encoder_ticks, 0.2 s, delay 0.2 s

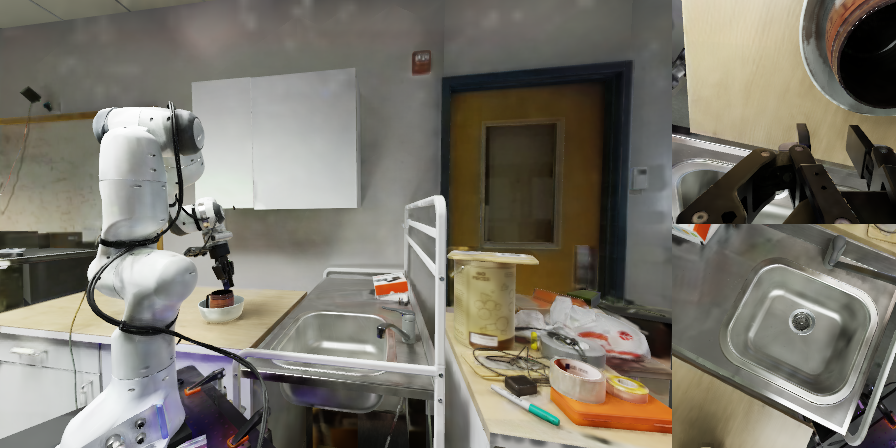R joints 19 -3 31 -134 -17 123 108, 340 323 152, 13 -26 -96, 75 66 -8, 34. Camera -138 -680 428, 74 67 -4, 67 -74 -1
2265,2018,2404,523,1855,3452,3277,34

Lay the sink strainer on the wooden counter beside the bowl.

2232,1971,2354,424,1868,3554,3136,34
